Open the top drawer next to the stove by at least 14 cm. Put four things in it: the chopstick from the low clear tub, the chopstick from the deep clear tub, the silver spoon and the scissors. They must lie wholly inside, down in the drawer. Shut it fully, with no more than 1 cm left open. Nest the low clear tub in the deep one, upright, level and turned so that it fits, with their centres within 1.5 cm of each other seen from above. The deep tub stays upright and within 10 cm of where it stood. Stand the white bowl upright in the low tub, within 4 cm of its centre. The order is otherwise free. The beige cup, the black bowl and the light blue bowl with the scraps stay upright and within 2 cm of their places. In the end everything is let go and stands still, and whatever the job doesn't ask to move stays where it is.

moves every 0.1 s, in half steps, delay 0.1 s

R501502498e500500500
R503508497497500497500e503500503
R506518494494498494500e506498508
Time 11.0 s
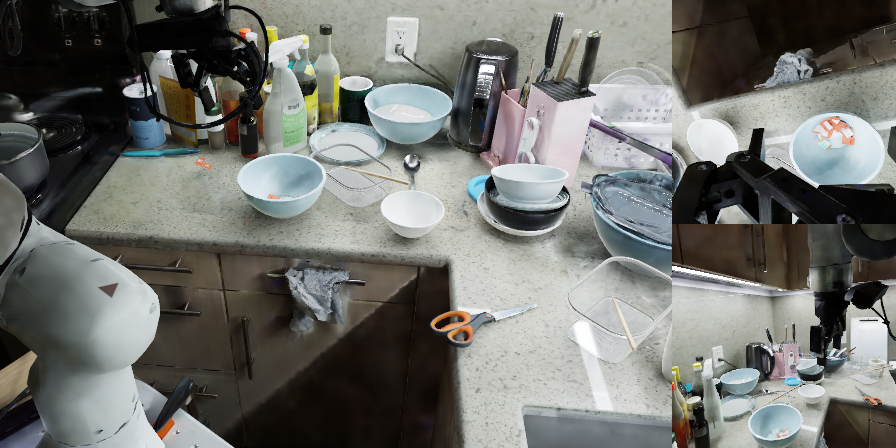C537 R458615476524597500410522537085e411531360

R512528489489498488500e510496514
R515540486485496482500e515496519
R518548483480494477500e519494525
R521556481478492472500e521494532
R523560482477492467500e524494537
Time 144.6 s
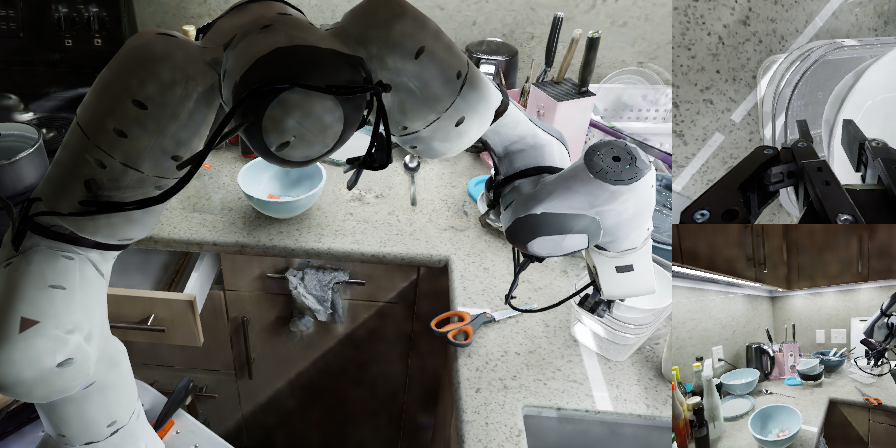C537 R607671426532591528569458559026e484559387

R496490499
R494490498
R494494498
R494496498
R488484492
R483472488
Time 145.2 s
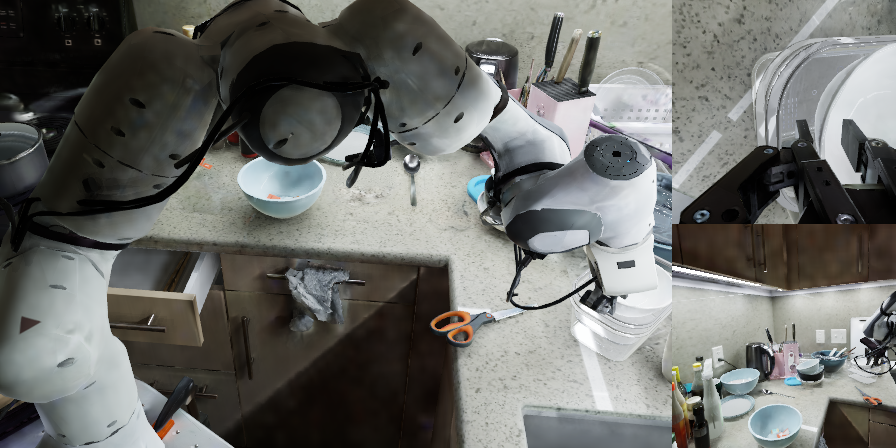C537 R607669426532590528568457559026e483558387

R473444481
R462422473
R440408472496488505540
R419404472494478506540
R407434483489464507540
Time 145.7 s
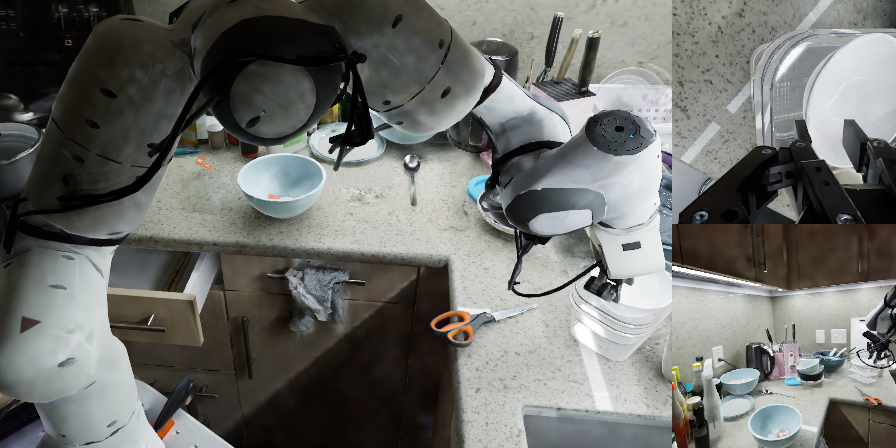C537 R604658423533590527566457561032e478552385

R404464490485456508540
R409496496483450507539
R415514502483448507531
R422522509484448505522
R425522512484448505513
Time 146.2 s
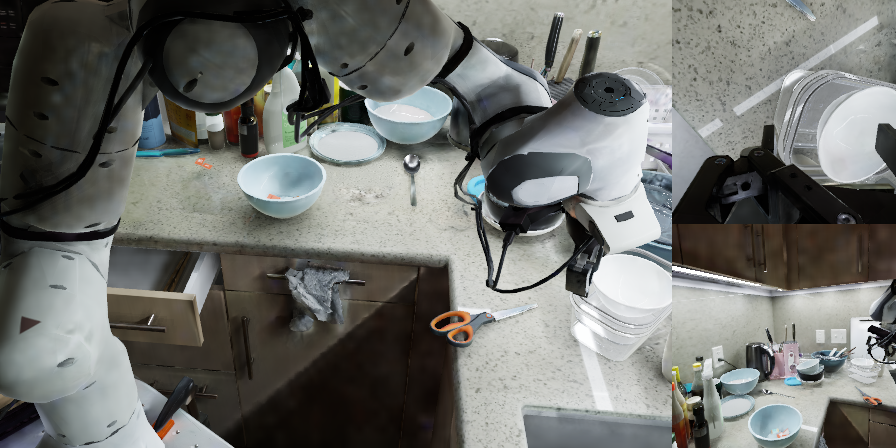C537 R590652422523594526548466581076e469544382

R427522512484446505505
R427518510484446505500
R427518510484446505500
R429518511484446505500
R429520511484446505500
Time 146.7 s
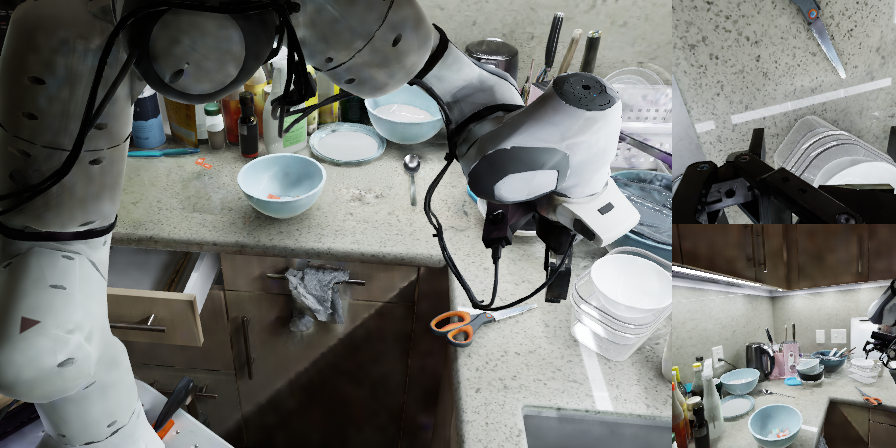C537 R578656425514597521519477595085e466542382

R429522511484448503500
R431524513484448503500
R431526513484446503500
R430526515484446505500
R432526516484446505500
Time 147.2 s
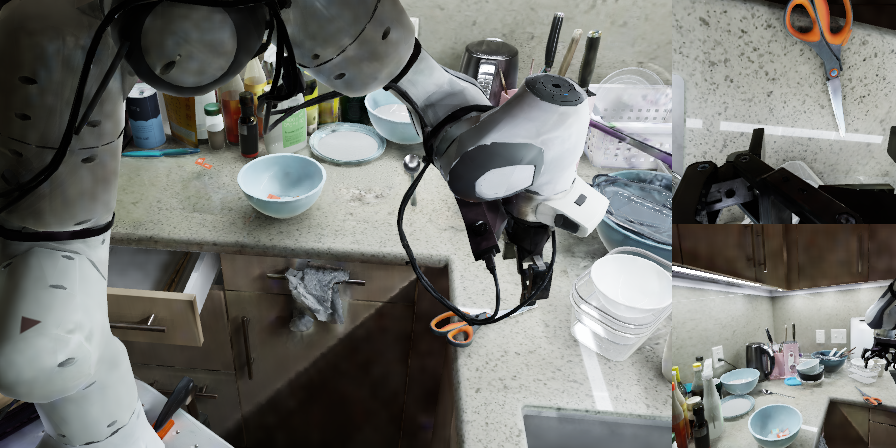C537 R566662427506599514487487598085e463540383

R436524517484450503500
R443522515486456504500
R450518511489462503500
R466508508493474502500
R473506504493478502500
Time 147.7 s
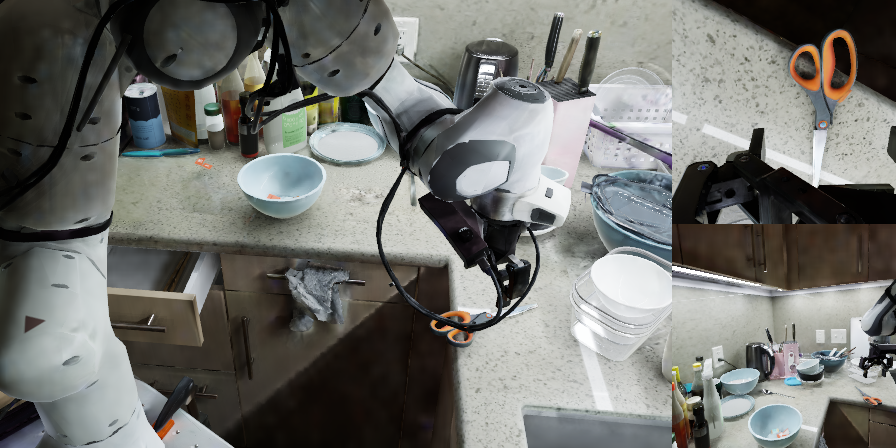C537 R556667430502600505461496592085e462540384

R480502504495480503500
R479504506495480503500
R479504508495482503500
R479504508495482503500
R479504508495484503500
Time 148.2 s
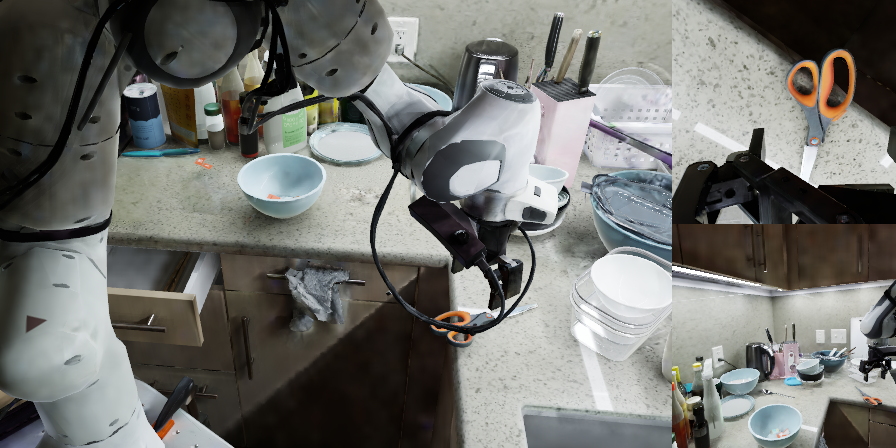C537 R553669430501600502451498587085e461540385

R480502508496484501500
R486500506497488501500
R490496505497492501500
R494494504
R497494503
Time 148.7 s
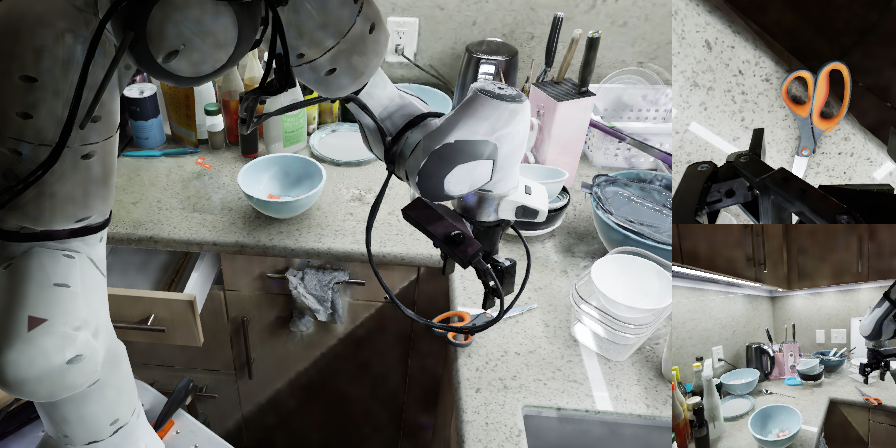C537 R550671431500600500445500584085e461540385

R497494503
R497494503
R497494503
R499494502
hold
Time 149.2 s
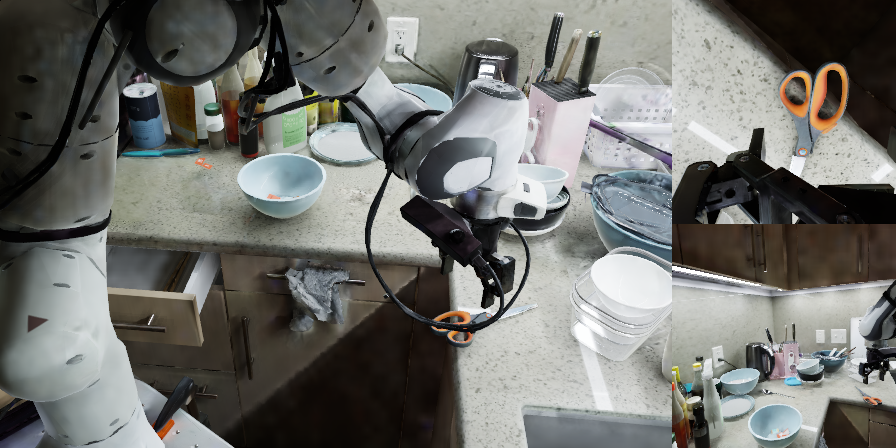C537 R549670431500600500444500583085e461540385

hold
R503500497
R503502499
hold
hold
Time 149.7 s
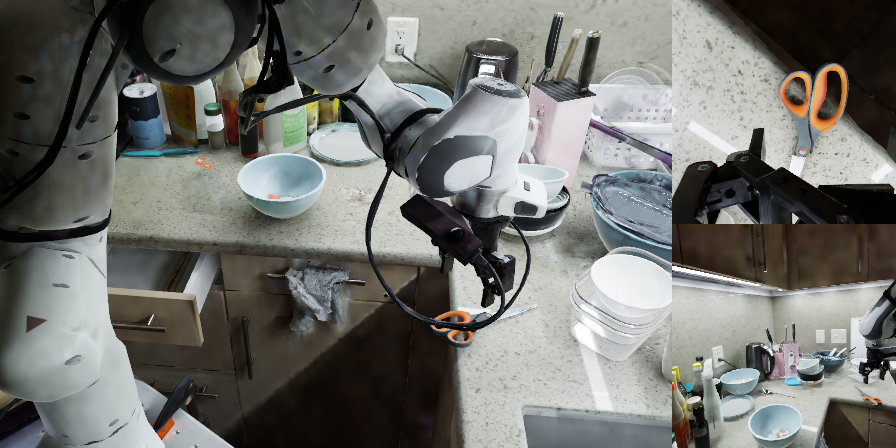C537 R549670431500600499444500583085e461540385

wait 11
R500530500
R496558499500502500500
R494584500
R496594501503504499500
R497578501503506497500
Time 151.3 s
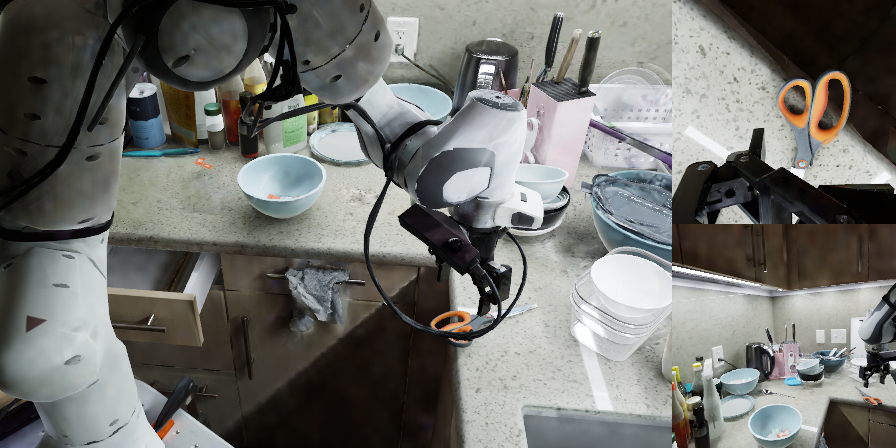C537 R548676431498600499444500583085e463541386

R502566501501506496500
R504552499502506494500
R504544499500504494500
R504540499500504494500
R505534497500504494500
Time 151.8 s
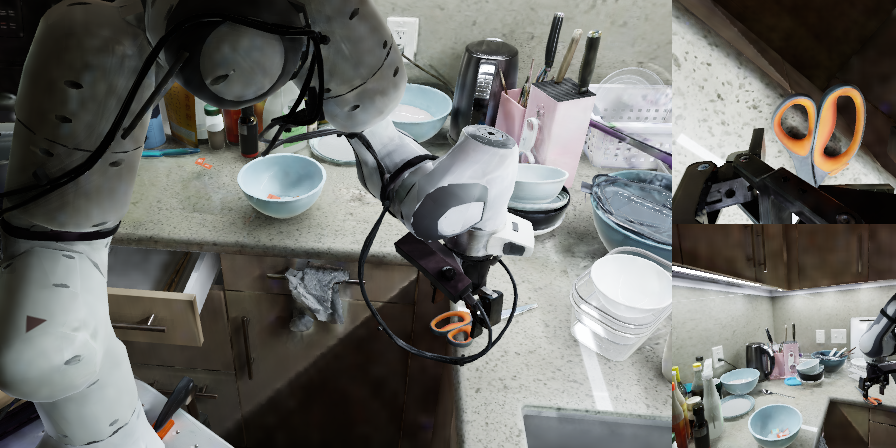C537 R547688431498600500444499583085e469546388

R505528497502504494500
R505524497501504496500
R505524497499504496500
R507520498499504496500
R509516499500504494500
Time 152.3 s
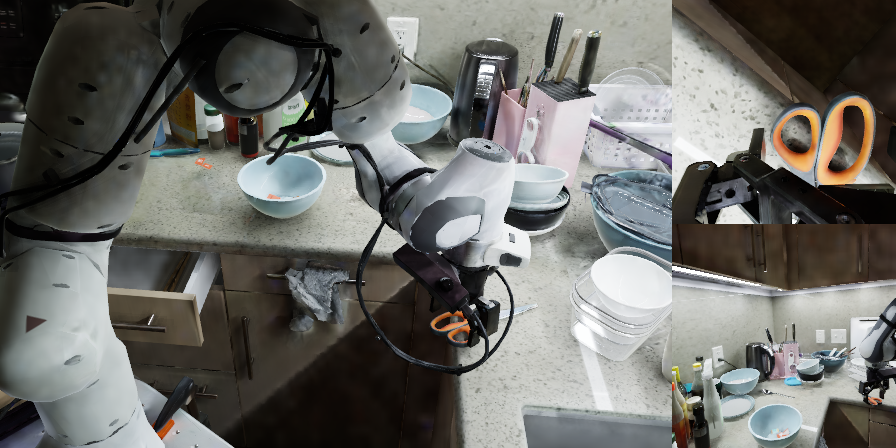C537 R547692431497600500444499583085e472548389

R508512501500504494500
R508510501500504494500
R508510501500504494500
R508512501500504494500
R508510501499504496500
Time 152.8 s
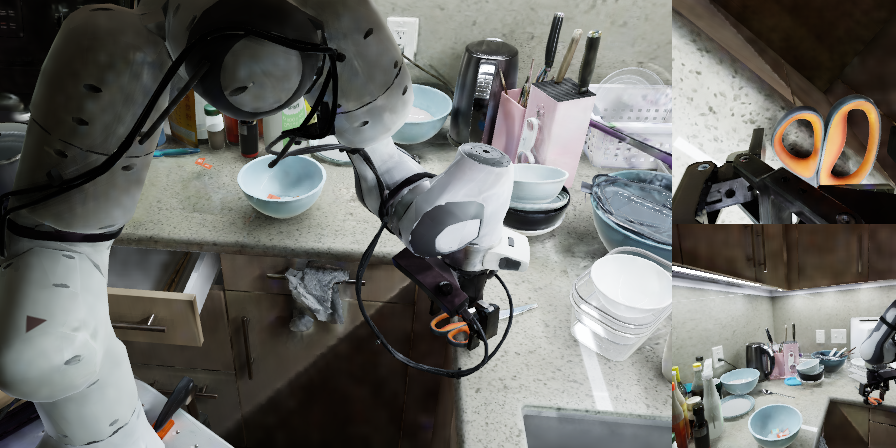C537 R547694431498600500444499583085e473548389

R506508500499504496500
R508506501499504496500
R508504501500504494500
R508504501500504494500
R506504502
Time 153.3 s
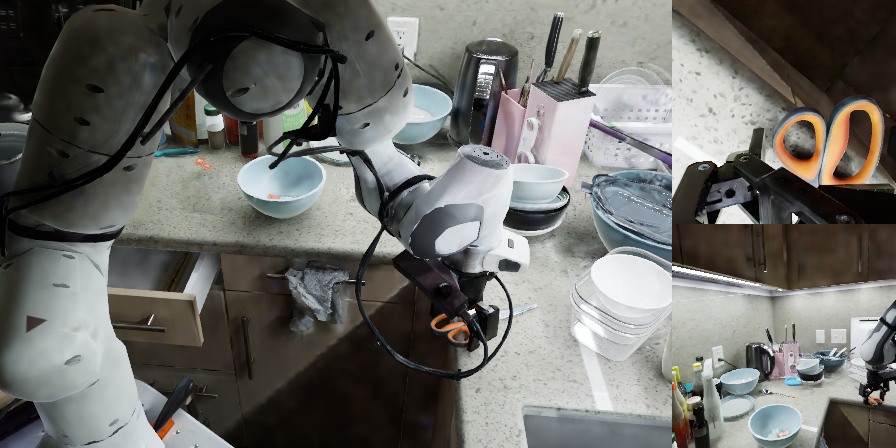C537 R548694431498600500445499583085e473549389

R502504501
hold
hold
hold
R497498497
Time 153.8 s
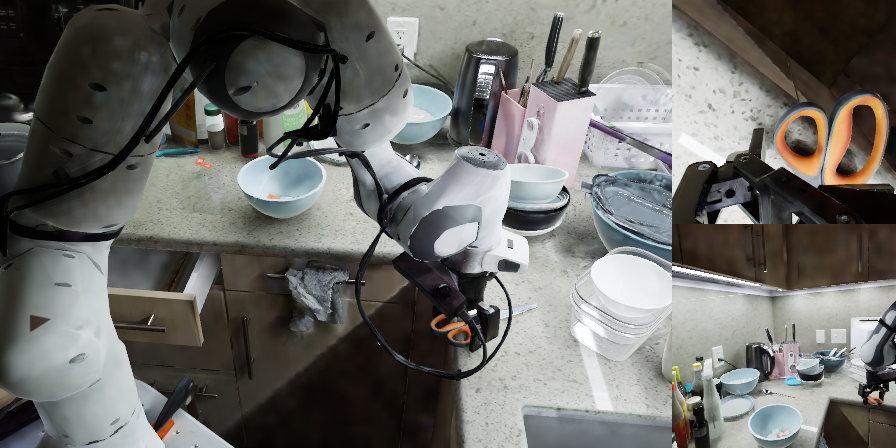C537 R548695431500600500446500584085e473549390

R496498499
R496498499
hold
hold
hold
R498496499
R498496499
R498496499
R498496499
R498496499
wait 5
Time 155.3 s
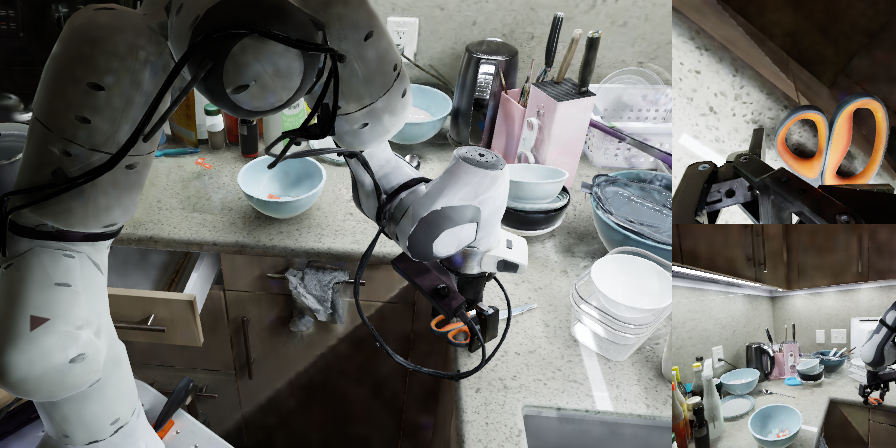C537 R548695431500600500446501584085e473549390

hold
hold
R500500500501500503460
R501500503501500503460
R501500503501500503460
R500500500501500503460
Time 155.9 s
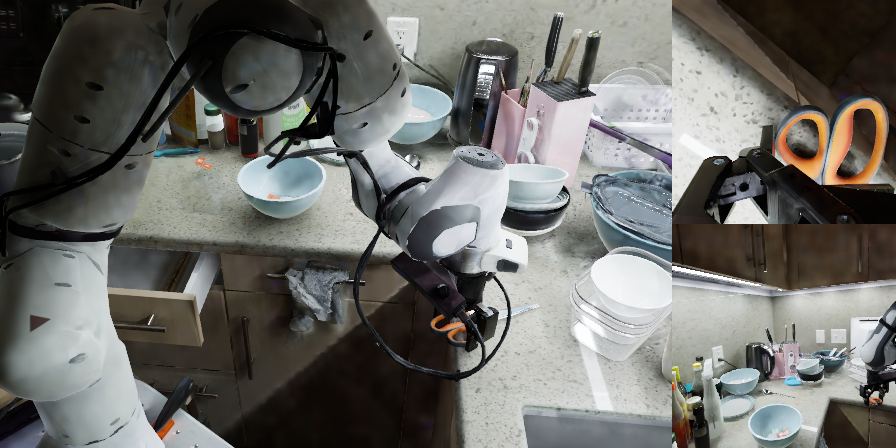C537 R548695431501600500446501584073e473549390

R498498499501500503460
R498498499501500503460
hold
hold
hold
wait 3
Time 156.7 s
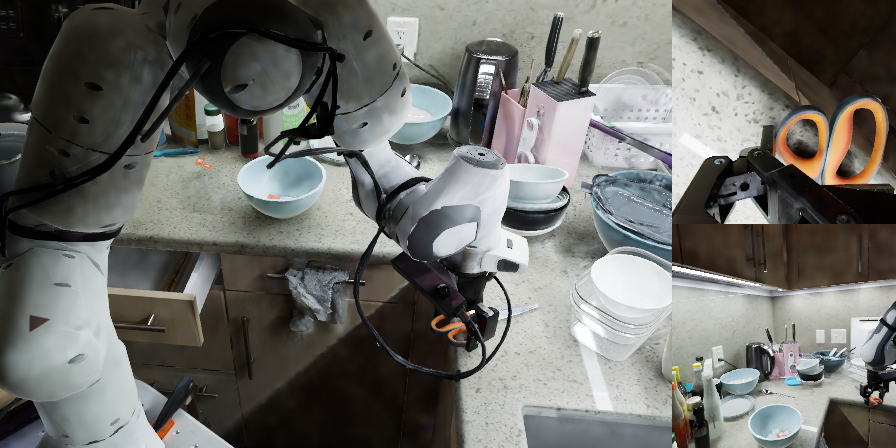C537 R548694431501600500446500584072e473549390

hold
hold
hold
hold
hold
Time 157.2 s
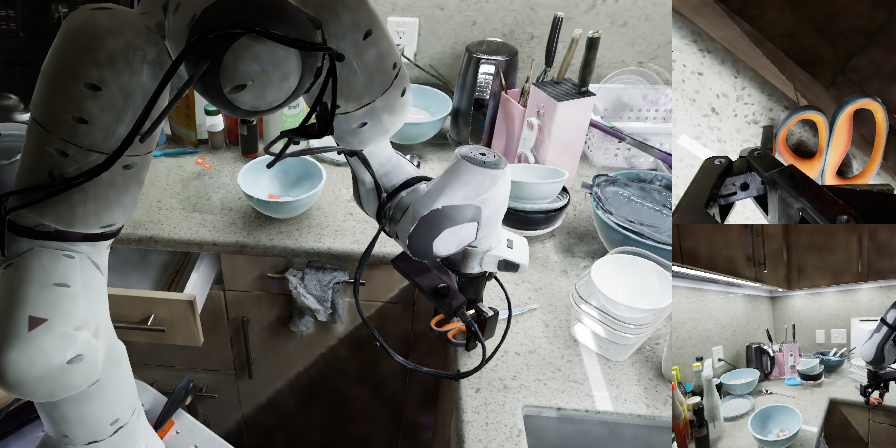C537 R548694431500600500446500584072e472548389

hold
hold
R495454503
R487408502
R465372505498494499490
R443352507496488499490
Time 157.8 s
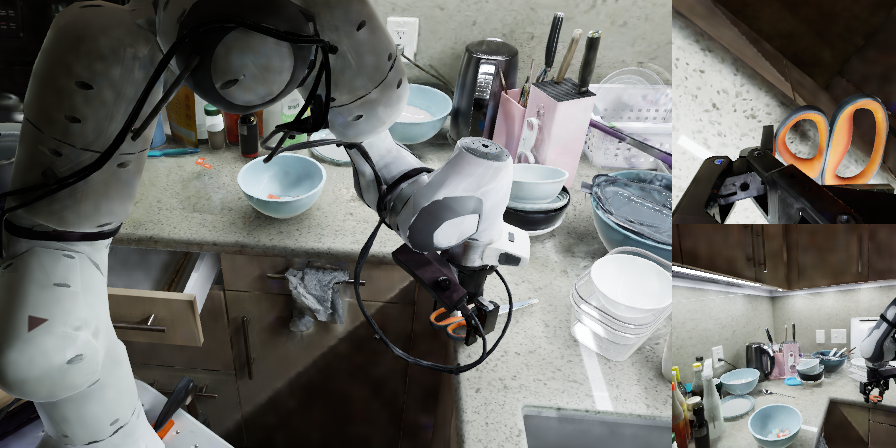C537 R547689431499600500445499584072e469546389

R416378507494482500490
R400412504493480502490
R394442504493478502490
R422472500496482501490
R424484503496480501490
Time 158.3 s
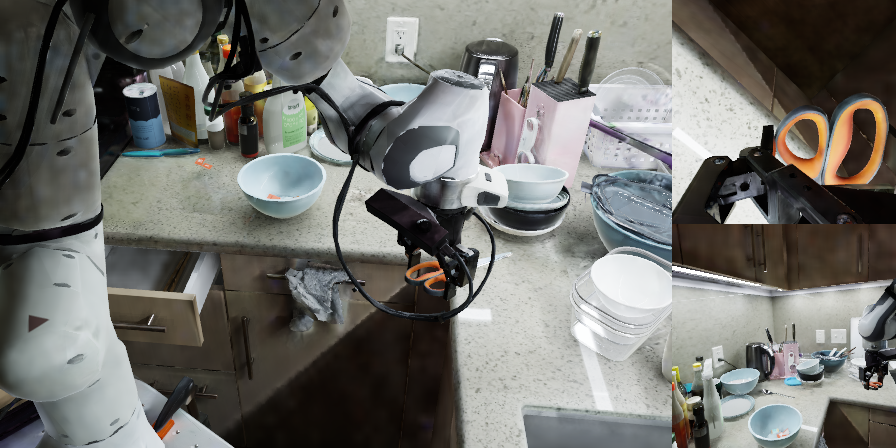C537 R534669434498600497436501577072e452536384

R418492505493478502490
R408492511492474504490
R425492510494480500490
R425488512494478500490
R422488509494476500490
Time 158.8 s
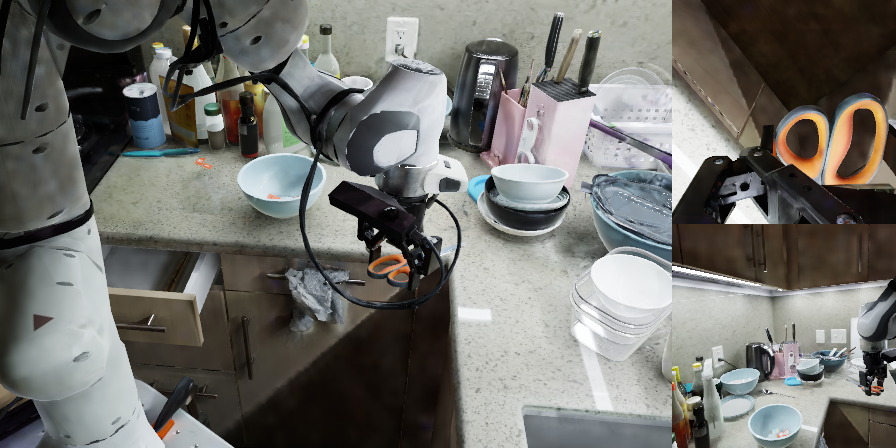C537 R520667436495600492426502567072e444533383

R411486509492474499490
R431488507494480498490
R426488508494478498490
R424486509494476500490
R413486510494472500490
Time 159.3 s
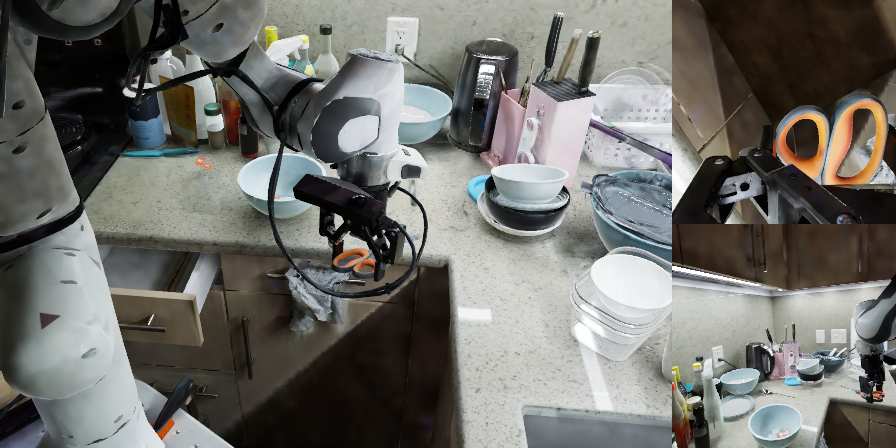C537 R505666438494599487417503556072e436531382

R432488510496478499490
R427488512496478499490
R423486511496478501490
R414486514495474503490
R432488514496480501490
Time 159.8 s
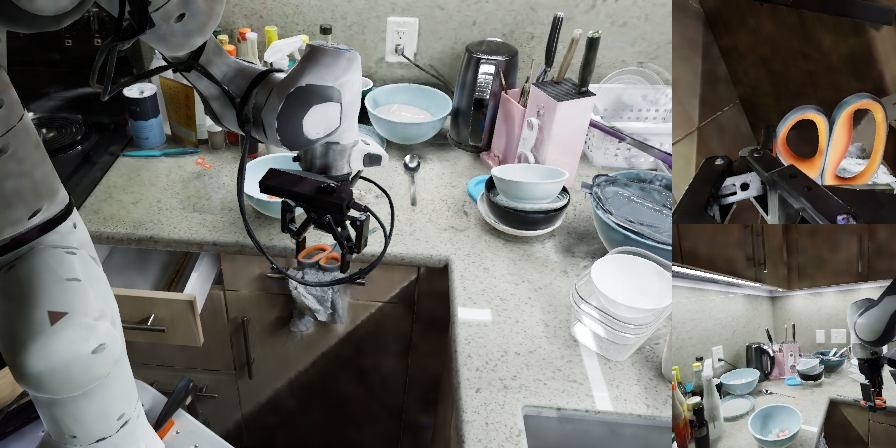C537 R491665440494598482409503542072e428530380

R431486513496478499490
R426488514496478499490
R413488516496474501490
R431488513498480499490
R429490513498480499490
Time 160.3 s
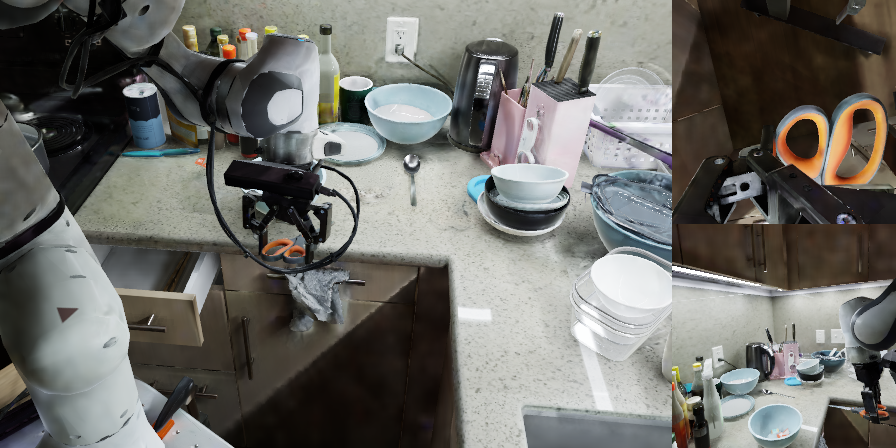C537 R476664443495597476404502528072e422530378

R427492512496480499490
R416494513496478501490
R433494512498484499490
R429496513498484499490
R427500512496484499490
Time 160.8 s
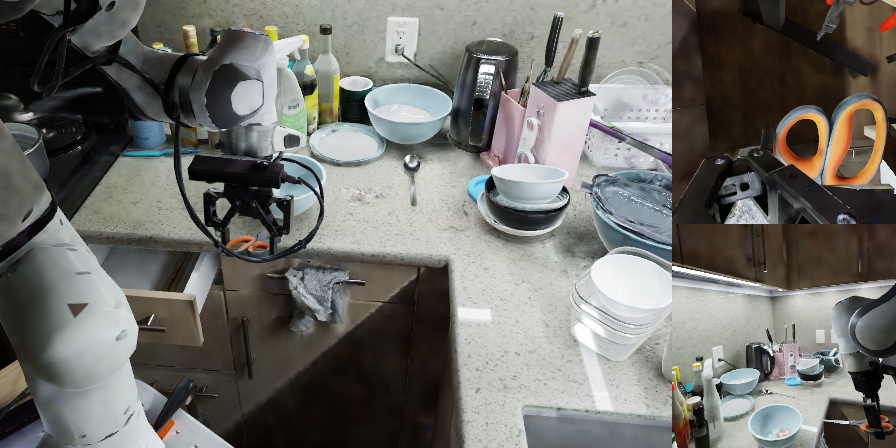C537 R461663444496596472401501515072e417530376

R414502512496484499490
R431502512496488499490
R429504511497490497490e497500491
R425506512497492497490
R414510512496492499490
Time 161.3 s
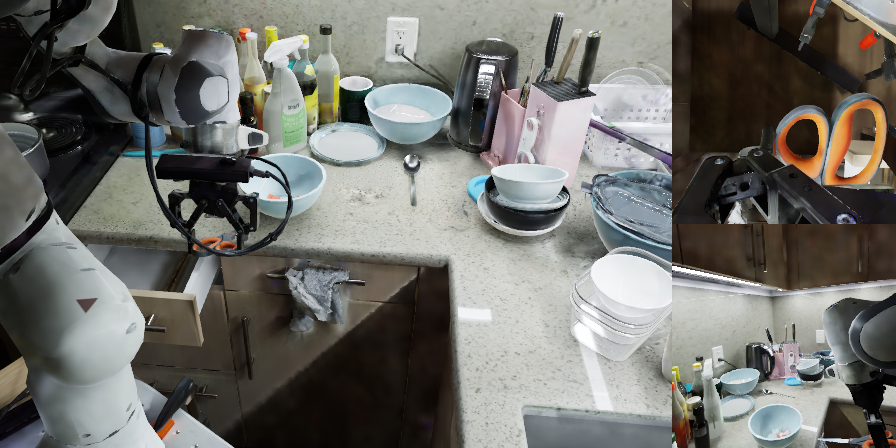C537 R447664445498595468400499504072e415530375

R431508512
R429514513497498497490
R423520511496498499490
R410526513494498498490
R427524512
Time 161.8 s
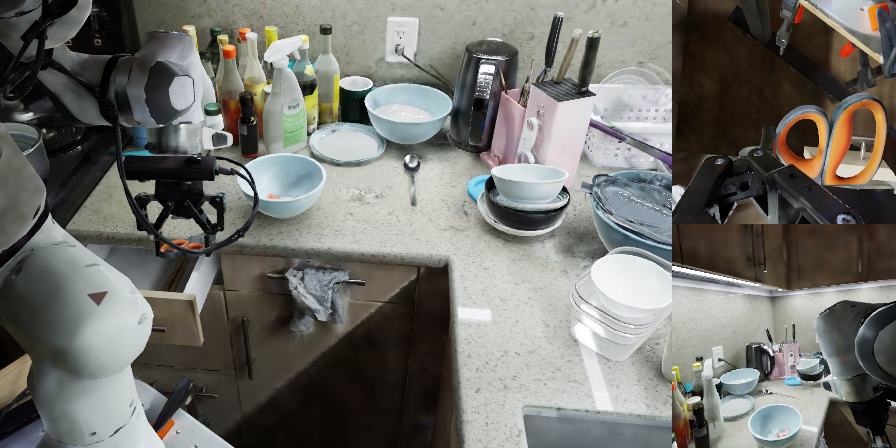C537 R434666445500594465400499498072e414530375

R422526513496502499490
R419528516496504499490
R408532519496504501490
R424528522
R419530524497504501490
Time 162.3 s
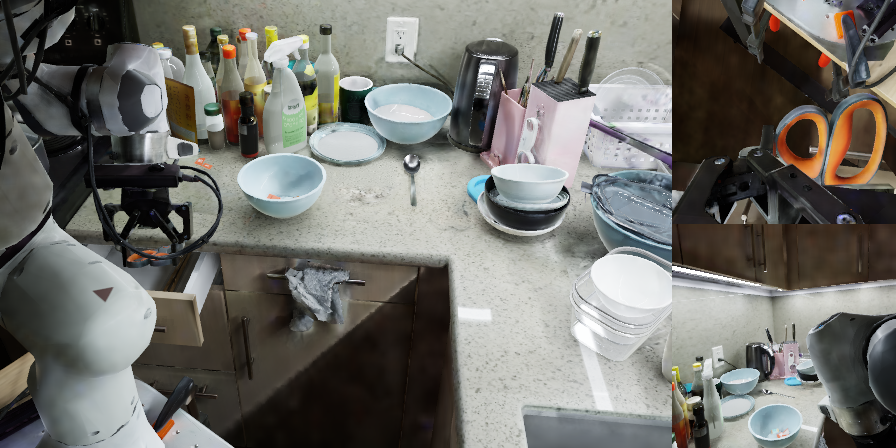C537 R420670444502592460400500496072e414530378

R414534525498504499490
R404538526498504499490
R418534526
R416536528498504499490
R416538528
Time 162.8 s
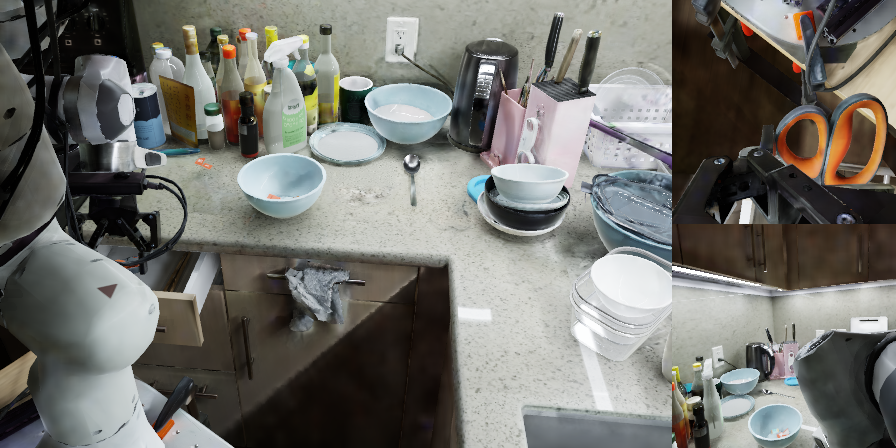C537 R406674443502590457400500496072e417531385

R407542527498504499490
R424536526
R426544539
R429550553
R423558564
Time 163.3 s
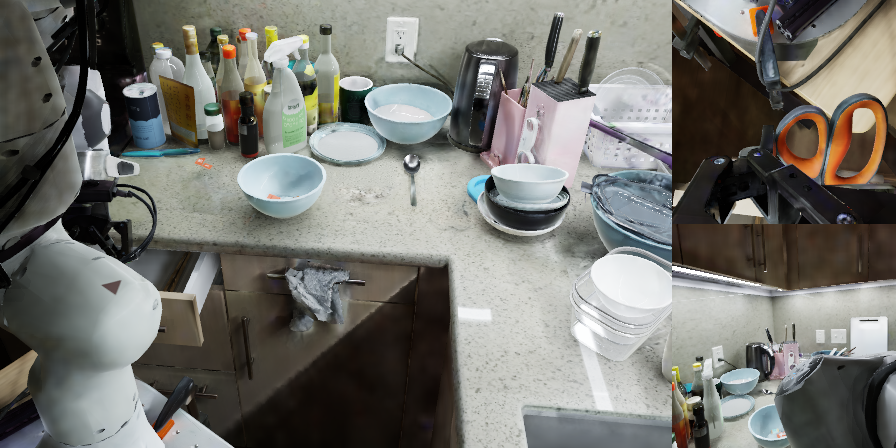C537 R394679444501589454400499496072e421533394

R436564580504502499490
R455570595508504501490
R474572607510504501490
R486562588508506501490
R490562589509506499490
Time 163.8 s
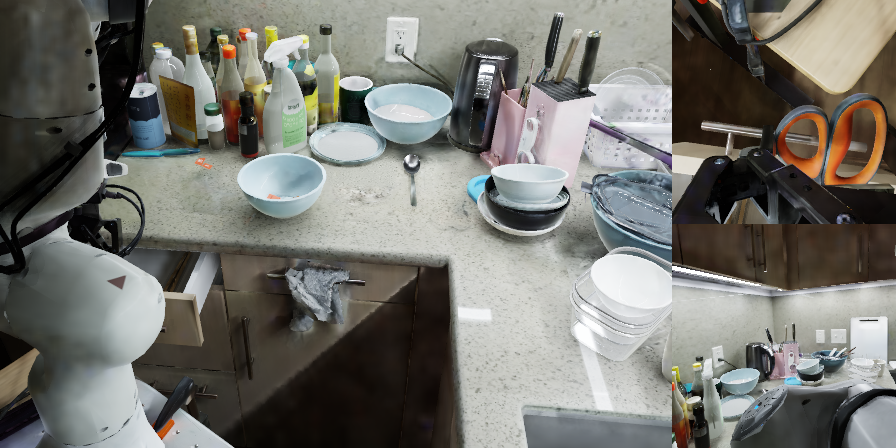C537 R386686455501590457400499495072e426540409

R491564594511504497490
R492568604514504496490
R490558585511504497490
R491570581516504497490
R493582580522504497490
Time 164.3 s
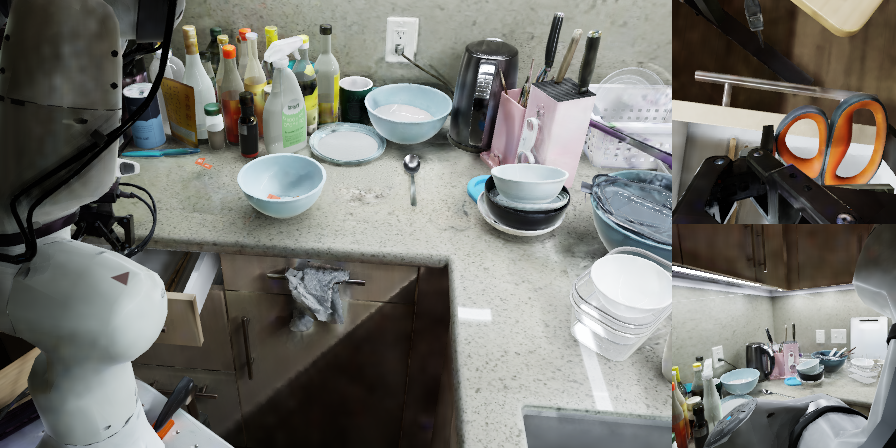C537 R386693468500592461400498496072e430547420

R495594582528504497490
R492580565522504497490
R492588550526506498490
R491592541530506497490
R493596536534506498490
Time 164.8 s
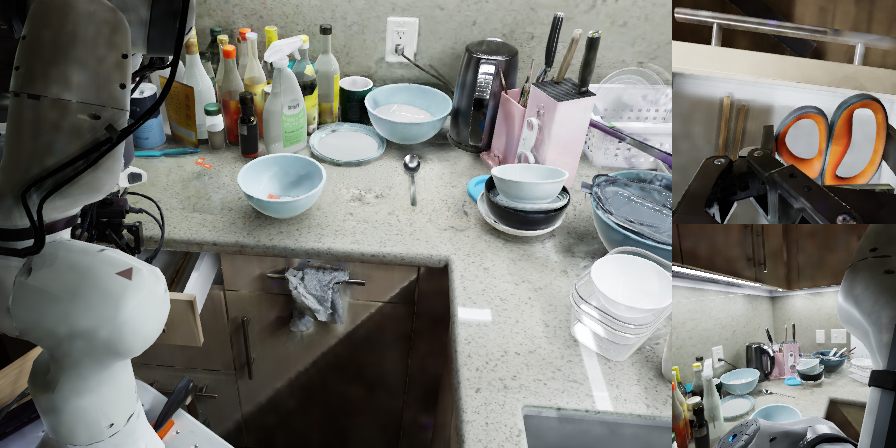C537 R387704478499596473400499497072e430553427

R492580518526504498490
R493570510523504499490
R493560510523504499490
R493554510523504499490
R492550506520504498490
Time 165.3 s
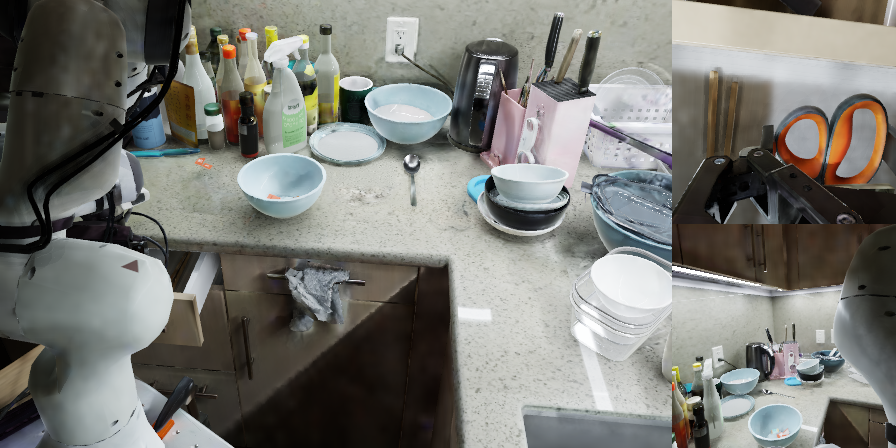C537 R387716481499599487400499499072e427558431

R491544503517504499490
R491540503515502500490
R491538503515502500490
R493536502513502500490
R492538499513502500490
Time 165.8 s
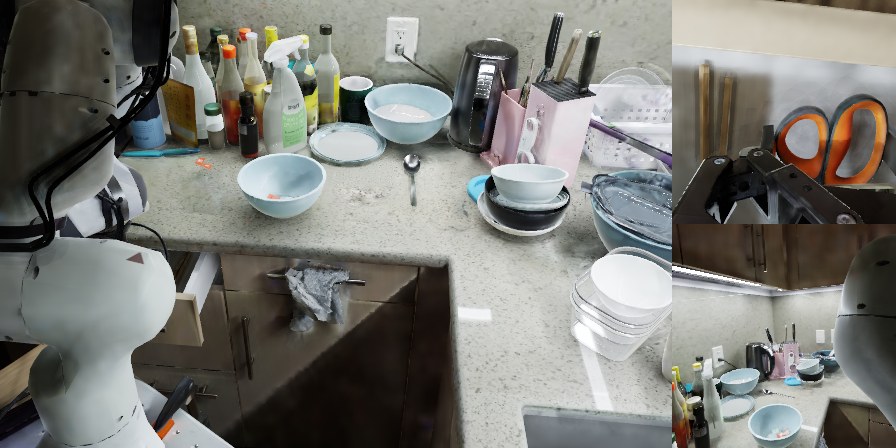C537 R387721483500600495400500500072e422561433

R490532499510502501490
R490526497508502501490
R491520495
R493518496
R493516496
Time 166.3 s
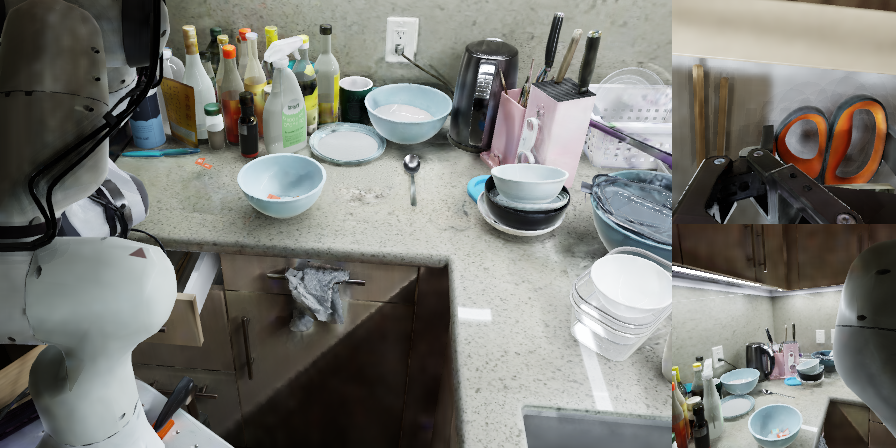C537 R387723483500600498400500501072e419562434

R493516496
R494516494
R493512496
R496506499
hold
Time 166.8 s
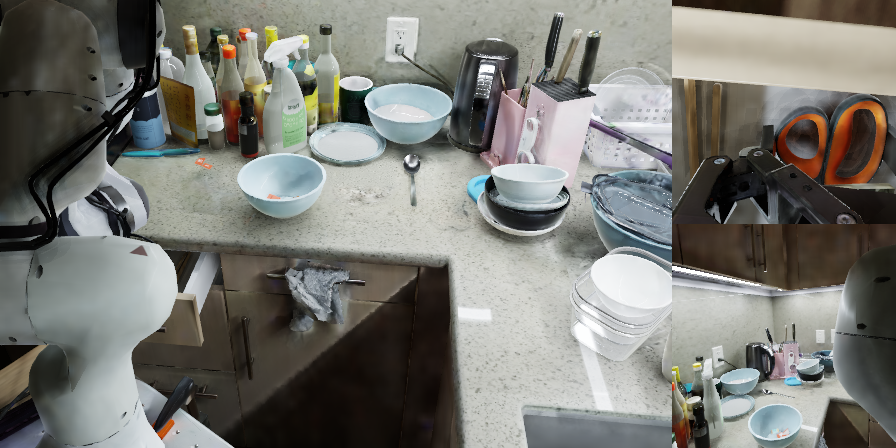C537 R386725482500600500400500501072e418563435

R501498504
R503498505
R501498504
R501498504
R499498504
R499498502
hold
Re510500501
Re510500501
